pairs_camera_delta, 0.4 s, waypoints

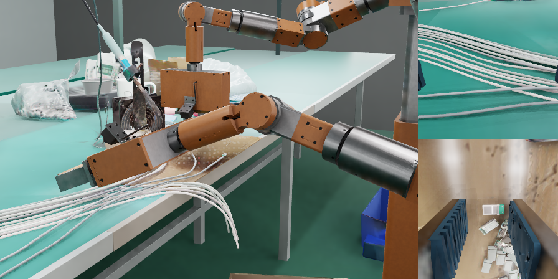R -33 -3 1328, 0 97 23, -89 -10 44, 28. L -182 49 844, -84 30 45, 40 -20 89, 88. Camera 338, 0 -97 -24

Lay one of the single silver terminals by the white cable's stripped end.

R: position x=-6 y=+3 z=-2 rotation rx=-0.1 ry=-0.9 rz=-0.1 grip=+1 | L: position x=+0 y=+0 z=+0
